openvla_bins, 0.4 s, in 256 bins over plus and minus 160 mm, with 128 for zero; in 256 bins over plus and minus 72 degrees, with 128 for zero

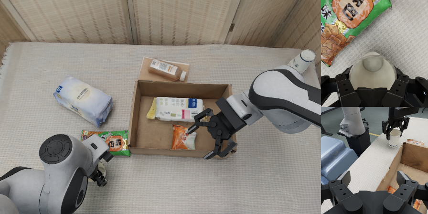R 115 115 706, -72 62 32, -47 -77 43, 85. L -225 225 790, 0 41 91, 73 62 -28, 63. Camera 876, 0 -41 -91

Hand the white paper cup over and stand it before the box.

117 141 122 127 122 136 255 155 104 74 128 131 134 189
